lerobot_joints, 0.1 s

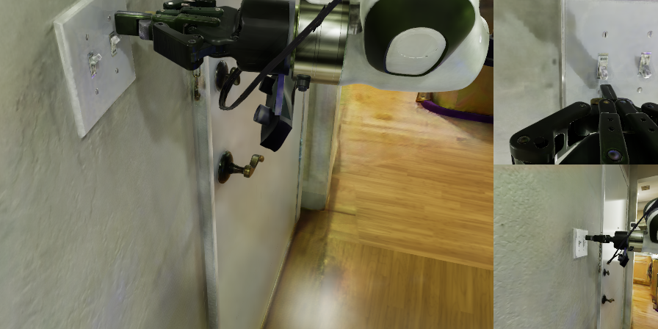R joints 6 -8 -13 -129 139 138 -147, 682 -9 526, 94 33 4, -33 94 0, 0. Camera 340 442 770, 33 -72 -61, -91 -42 0
{"j1.pos": 5.9, "j2.pos": -8.3, "j3.pos": -13.1, "j4.pos": -128.7, "j5.pos": 139.3, "j6.pos": 137.7, "j7.pos": -147.5, "grip.pos": 0}

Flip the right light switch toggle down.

{"j1.pos": 5.9, "j2.pos": -7.2, "j3.pos": -13.1, "j4.pos": -127.7, "j5.pos": 139.4, "j6.pos": 137.5, "j7.pos": -147.6, "grip.pos": 0}
